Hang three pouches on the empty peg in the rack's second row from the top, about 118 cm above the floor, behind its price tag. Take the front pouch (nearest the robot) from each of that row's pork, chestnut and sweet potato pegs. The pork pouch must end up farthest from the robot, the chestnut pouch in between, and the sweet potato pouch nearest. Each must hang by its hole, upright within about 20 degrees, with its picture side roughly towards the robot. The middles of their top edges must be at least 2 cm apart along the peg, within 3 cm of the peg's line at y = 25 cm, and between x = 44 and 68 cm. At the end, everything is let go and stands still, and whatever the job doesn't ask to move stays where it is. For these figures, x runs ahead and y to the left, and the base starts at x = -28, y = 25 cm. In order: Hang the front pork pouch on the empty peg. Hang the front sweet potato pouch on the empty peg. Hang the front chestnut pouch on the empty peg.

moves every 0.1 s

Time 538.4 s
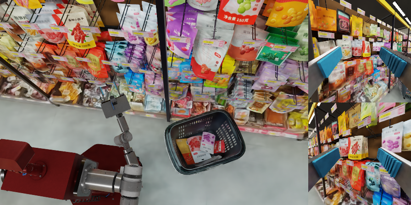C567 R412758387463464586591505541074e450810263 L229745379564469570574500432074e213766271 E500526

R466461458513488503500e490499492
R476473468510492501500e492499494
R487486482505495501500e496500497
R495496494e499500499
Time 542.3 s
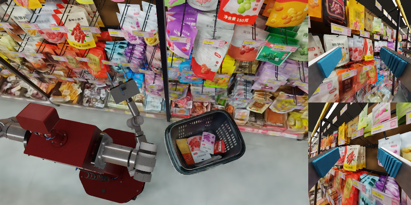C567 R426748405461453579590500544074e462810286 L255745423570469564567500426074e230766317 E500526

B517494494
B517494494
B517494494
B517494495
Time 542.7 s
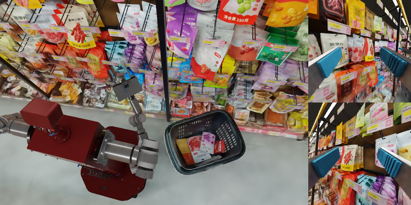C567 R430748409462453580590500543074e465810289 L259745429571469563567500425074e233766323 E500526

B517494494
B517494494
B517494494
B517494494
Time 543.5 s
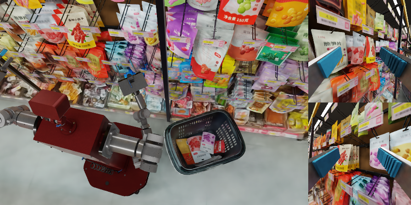C567 R438748416464453581591500541074e470810296 L268745440573469562565500424074e238766335 E500526

B517494494
B517494494
B517494494
B517494494
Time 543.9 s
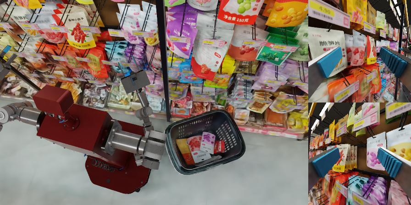C567 R442748420465453581592500540074e472810299 L272745446573469561564500423074e241766341 E500526

B517494494
B517494494
B517494494
B518494495
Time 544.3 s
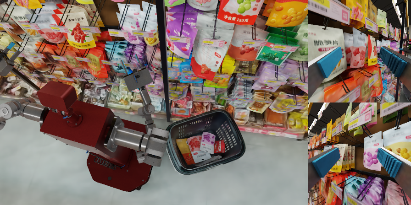C567 R446748423466453582592500539074e474810302 L276745452574469560563500422074e244766347 E500526

B518494494
B518494494
B517494494
B517495494
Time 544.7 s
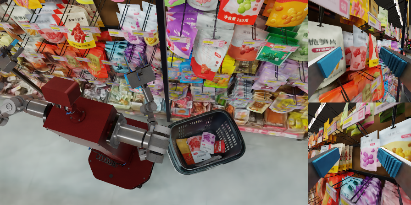C567 R450748427467453582593500537074e477810306 L281745458575469559562500421074e247766353 E500526

B517495494
B517495494
B513496496
B508497498
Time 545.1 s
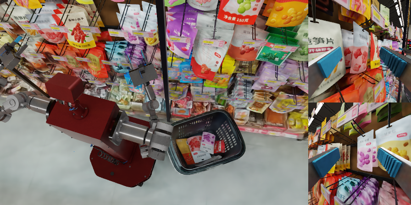C567 R453748430468453582593500536074e479810308 L284745463575469558561500421074e250766359 E500526

hold
hold
hold
hold
E595499
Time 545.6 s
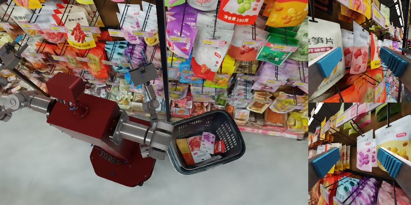C567 R454748430468453582593500536074e479810309 L285745463576469558561500421074e250766359 E502526

E595499
E548499
E509499
hold
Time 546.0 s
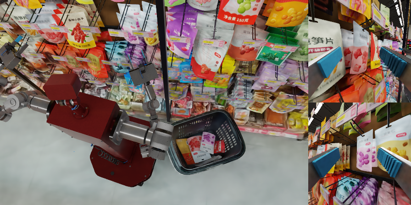C567 R454748430468453582593500536074e479810309 L285745463576469558561500421074e250765360 E519526

hold
R500498505 L503498504500503500500
R500496511 L507496508500505500500
R499496513500501500500 L509496510500505500500
R499496513 L508496510500505500500
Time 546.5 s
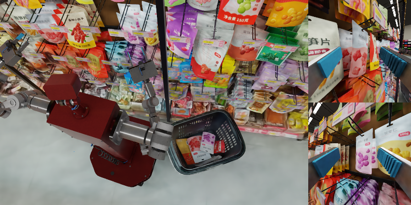C567 R453746435468453582593500536074e479810313 L287744466579469553556500417074e250763366 E519526

R499496513 L508495509500506500500
R499496513500501500500 L509495509500506500500
R499496510 L507496507500504500500
R499496510 L507497507500504500500
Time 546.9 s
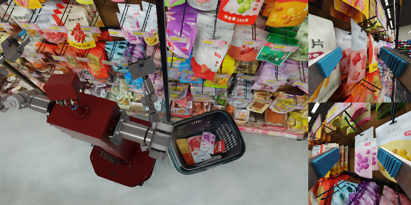C567 R452744440469453583594500535074e478809319 L291742470583469547549500413074e249759375 E519526

R500496512 L509497508500504500500
R500496513500501500500 L510496509500504500500
R499496513 L510497509500504500500
R499495513 L510497508500504500500
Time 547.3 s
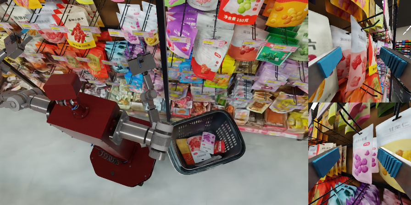C567 R452743445470453583594500534074e477807324 L295740474585469542544499410074e250756382 E519526

R500495513 L509497508500504500500
R500496510500501500500 L508497507501503500500
R498497510 L509499506
R497498512 L510500505
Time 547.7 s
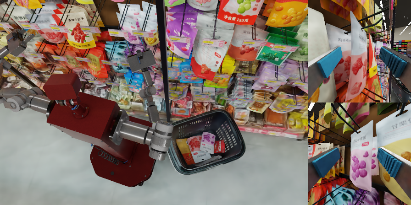C567 R452742451470454584594500533074e476806329 L298739476587469539541500409074e251752387 E519526

R498497512 L509500504
R499497510 L508500503
R499498509 L508500503
R499499508500501500500 L507500504
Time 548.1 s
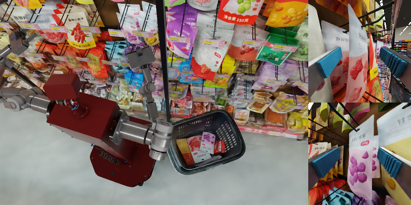C567 R451741455471454584594500533074e475804333 L302739478587469539541500409074e251752388 E519526

R499498507 L506500503
R498498507e503498506 L506500502
R499499506e504498506 L506500502
R499500505 L505500502
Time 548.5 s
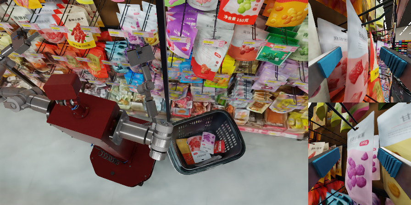C567 R451740458471454584595500532074e475803335 L305739479587469539541500409074e251751388 E519526

R499500503 L502500502
R499500503 L502501502
R499500504 L504501501
R499500503 L503500501
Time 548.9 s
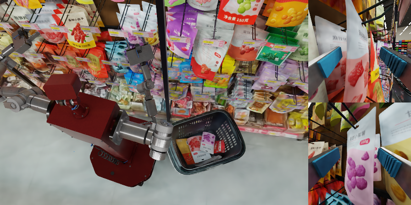C567 R450740459471454584595500533074e474802336 L306739480587469539541500409074e251751389 E519526

R499500503 L503500502
R499500503 L504500502
R499499503 L504500501
R499500504 L503500501
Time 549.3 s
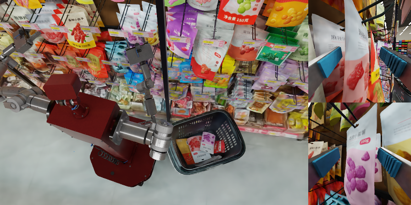C567 R450740461471454584595500533074e474801337 L307739480587469539541500409074e251751389 E519526

R498500503 L503500502
R499500503 L504500502
R499500503 L504501502
R499500503 L503501502
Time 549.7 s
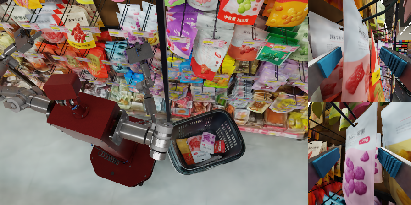C567 R450740462472454584595500532074e473801338 L309739481587469539541500409074e251750390 E519526

R499500503 L503500501
R499500502 L502500500
hold
hold
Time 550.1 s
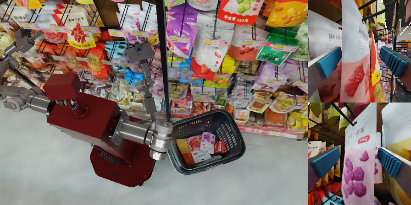C567 R450740463472454584595501532074e473800339 L310739481587469539541500409074e251750390 E519526

hold
hold
R500500500500499500490 L501500499500501500490
R499500499500498500490 L502500497500502500490
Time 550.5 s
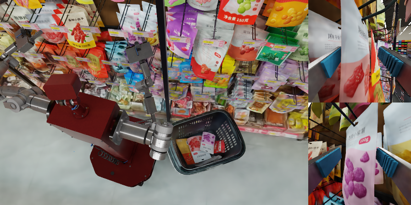C567 R449740463471454584594500533067e474800339 L310739481587469538540500408067e251750390 E519526

R500500499500497500480 L502500496500502500480
R500500499500497500480 L502500496500502500480
R499501499500497500480 L502500496500502500480
R499500498500497500480 L502500496500502500480
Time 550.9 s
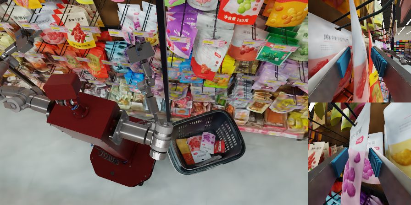C567 R449740462468454582593500537036e478801340 L311739479588468535537500407036e251749391 E519526

R500500497500497500480 L501500496499502500480
R500501497500497500480 L501500496499502500480
R500500497500497500483 L502501496500502500483
R499500497500496500486 L502501496500502500485
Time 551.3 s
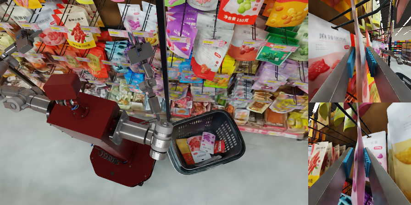C567 R448741461464454581591500541019e481801340 L312739478589469533535500406020e251749391 E519526

R500501498500498500486 L501500497500501500486
R500500499500499500491 L500500499500501500491
R499499494499497501491e516501498 L499500494498502500491
R498499489497495501491 L497498488496504501491
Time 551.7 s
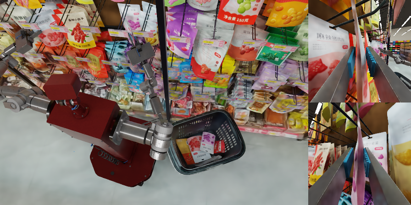C567 R448740459461454580590501544018e486801340 L311739476590470531532498405020e251749390 E519526

R500501488496494501490 L496499487496504501490
R500500487497495501490 L497499487496504501490
R499500490497496501490 L497499489496504500490
R499500490496495501490 L497499491496504500490
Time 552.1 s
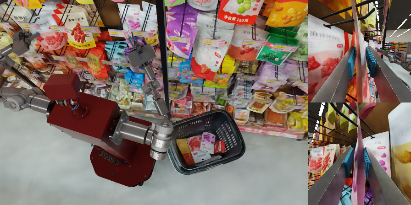C567 R448740454456458579587504550018e496802338 L310738471592472527526492404020e250751388 E519526

R499500487496494501490 L497499491496505500490
R499500486496494500490 L498499490495506500490
R499500486496495501490 L498498490495506500490
R500500492498497501490 L498499494497504500490
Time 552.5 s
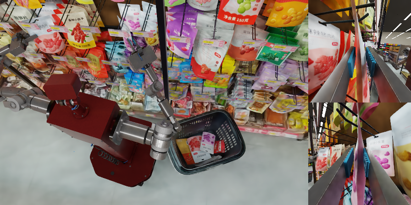C567 R447739449451461578583508556018e506800337 L309738467594474522519486403019e251750388 E519526

R500501493497494502490 L498499493496505500490
R500500488494490503490 L497498488493508500490
R501500489495492502490 L497498489494507500490
R501501490495492502490 L497496490494508500490
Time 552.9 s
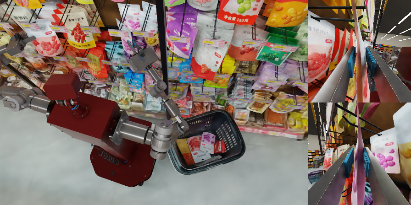C567 R447739444444464574575515564018e516797337 L307737462596476515509477403019e251747390 E519526

R500500487494489503490 L496493490492509499490
R501500490495491502490 L497495493494507499490
R501501490495492503490 L498495492496505499490
R500500487494490504490 L498494491496505499490
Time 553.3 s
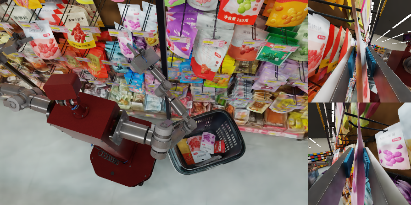C567 R447738439435467568564523573018e527791337 L306735459597475508499468405019e252744394 E519526

R501500491495492502490 L498495493498504500490
R501498492494492503490 L499495493498503500490
R500496489491490505490 L498494491498504499490
R501497493494494503490 L498496494
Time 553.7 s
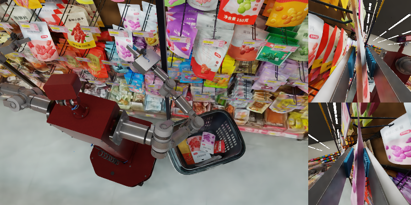C567 R447736435429469563554533578018e535784337 L305732456597475503494465406019e252744394 E519526

R501497494497496502490 L499502493499502500490
R500496491496494503490 L498505491
R500496492497496502490 L498509492
R500497493498497501490 L499512494
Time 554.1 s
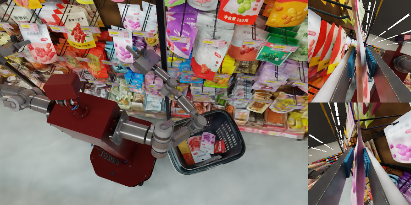C567 R447734432426469559547538579018e538781337 L305735453597475502493465407019e251746392 E519526

R500497493498497501490 L499513494
R501499497 L499507496
R501502499 L503505496
R500503498 L507507494
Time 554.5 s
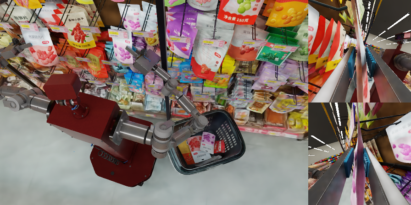C567 R447733430425469558545539580018e539780336 L306739451597475502493464407019e251748390 E519526

R500504498498499500490 L508509494
R500504498 L508509494
R500504498 L508508493
R501504498 L508509493
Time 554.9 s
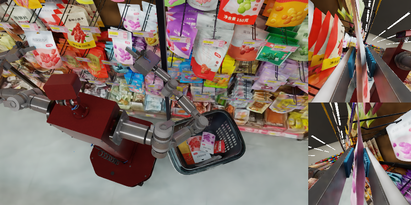C567 R447734429425469558545540580018e539780336 L309743448597475502493464407019e250752386 E519526

R501503497499499501490 L508509494
R500503498 L508508494
R500505498 L510505495
R500507498 L512502496
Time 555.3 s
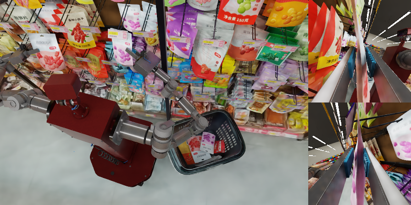C567 R446734428424469557544541580018e539781335 L314745446597475502493464407019e249754383 E519526

R500507498 L513501497
R500507498 L513501497
R501507498 L513501497
R501507498 L512501496
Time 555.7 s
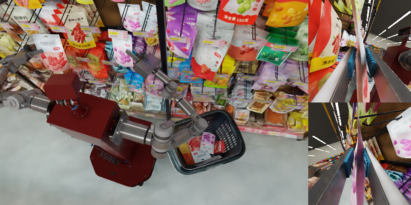C567 R446737427424468557544541580018e538783333 L320746444597475502493464407019e249755380 E519526

R500507498 L512501496
R500507498 L512501497
R501509495 L513500498
R501511492 L513500498
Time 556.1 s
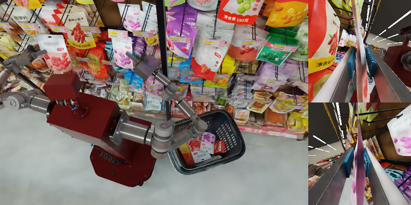C567 R446739425424468557544540580018e538784331 L325746443597475502493464407019e249756379 E519526

R501512492 L513500497
R501512492 L513500497
R500511491 L513500497
R500512492 L513500497
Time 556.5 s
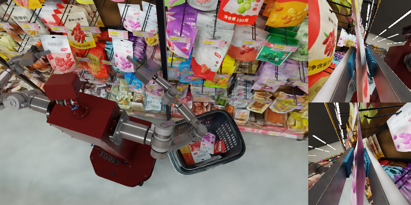C567 R446743422424468557544541580018e538787326 L331746442597475502493465407019e249757378 E519526

R501512492 L513500497
R501511491 L513501498
R503508490 L513501498
R507506490 L513500497
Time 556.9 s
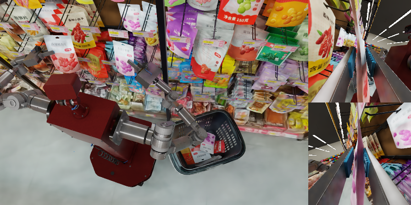C567 R447746418425468557544541580018e538789321 L337746441597475502493465407019e249757378 E519526

R508505490499501499490 L513500497
R508504490 L513500497
R508505490 L513500497
R507505490499501500490e501502484 L513500498
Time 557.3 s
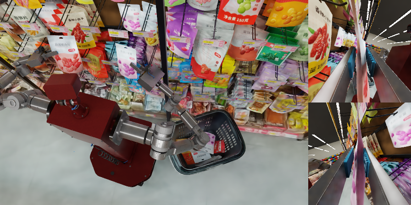C567 R451747414425469559546540579018e540789315 L343746440597475502493465407019e249757378 E519526

R507505490e501502484 L514500498
R508505490 L513500497
R508504490499501500490 L513500497
R508503489 L513500498
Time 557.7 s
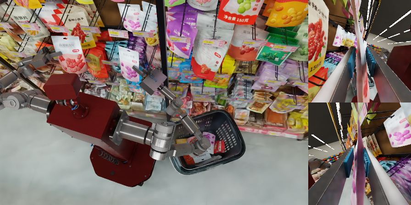C567 R454748409426469560547540579018e541789309 L348747439597475502493465407019e249756379 E519526

R508503489 L513500497
R508503490499500499490 L513500497
R508504490 L513500498
R508504490498501500490 L513500498
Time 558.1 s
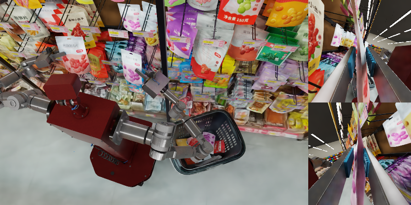C567 R458749405427470561548540578018e543787302 L354747438597475502493465407019e249755381 E519526

R508503490 L513500497
R508503490 L513500497
R508503490499500499490 L513500497
R508504490 L514499497
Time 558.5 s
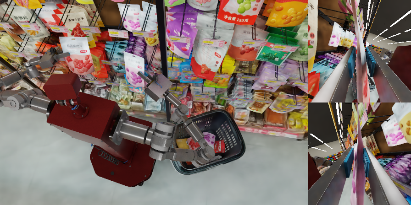C567 R462749401427471562549540577018e544785296 L360746437597475502493465407019e250754384 E519526

R508504489499501500490 L514500498
R508503489e499498483 L513500498
R508503490 L513500497
R508503490499500499490 L513500497
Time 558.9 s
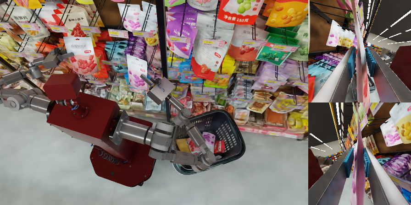C567 R465750396428471563551539577018e544783289 L366747436597475503493465407019e251752388 E519526

R508503490 L513500498
R508503490499501500490 L513500498
R508503490 L513499498
R507503489 L513498499
